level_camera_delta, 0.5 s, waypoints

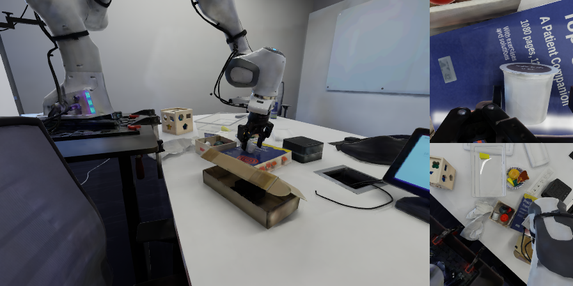R 143 247 715, -10 96 24, 92 -1 39, 66. Camera 315, 0 31 95, 100 0 0

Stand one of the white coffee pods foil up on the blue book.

R489496500453502482500
